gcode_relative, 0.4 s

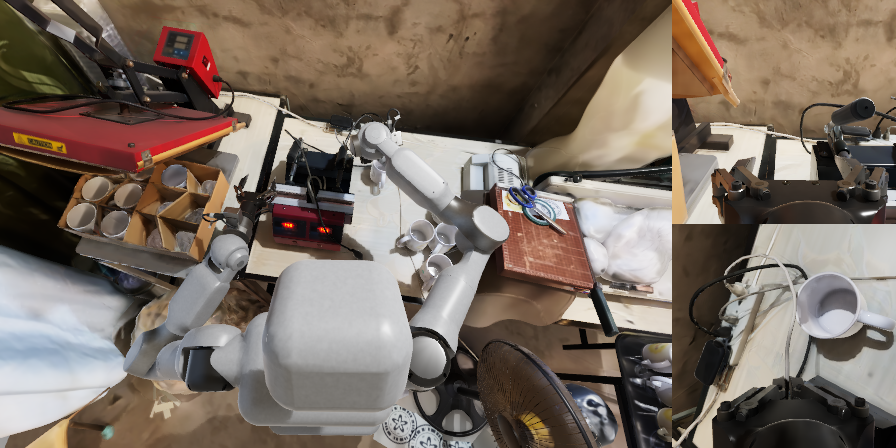R 672 -117 148, 48 5 -87, -84 -25 -48, 4. L 539 208 195, 95 -14 -27, -14 -99 3, 88. Camera 11 -29 1108, 37 0 -93, 1 -100 1

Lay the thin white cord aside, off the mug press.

T1 G91 G1 X0.7 Y-9.6 Z15.5 A-0.1 B0.0 C0.2 S0.0
